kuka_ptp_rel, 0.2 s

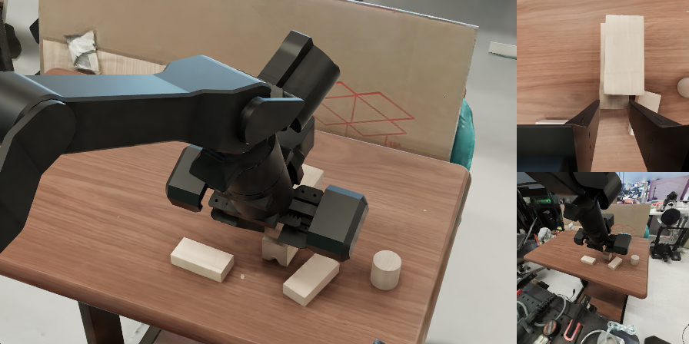R joints -13 133 105 -39 -6 -12, 531 -103 51, 41 1 -91, 1 -100 0, 26. Camera 24 -326 615, 68 32 -66, 43 -90 0

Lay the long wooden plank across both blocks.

PTP_REL {A1 0.07, A2 -0.05, A3 -0.22, A4 0.15, A5 0.03, A6 0.07}
GRIP(21.2)
